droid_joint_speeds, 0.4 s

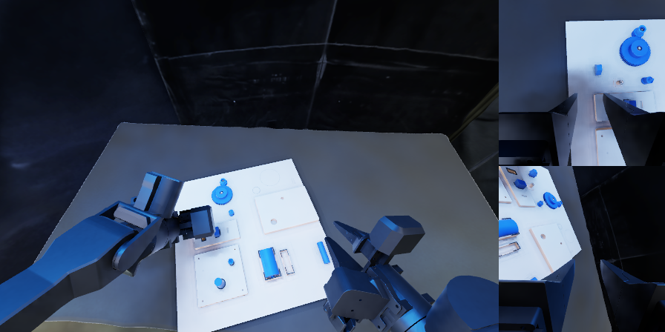R joints 15 46 27 -4 -9 -67, 290 -145 193, 83 39 -39, 51 -26 82, 33. L joints -18 87 53 -32 -11 -30, 332 177 81, 44 7 -90, 24 -97 4, 32. Camera 173 -18 561, 57 7 -82, 6 -100 -4

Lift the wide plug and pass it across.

[0.00, 0.00, 0.00, 0.00, 0.00, 0.00, 0.62, -0.59, 0.38, 0.15, 0.05, -0.37, -0.64, 0.63]
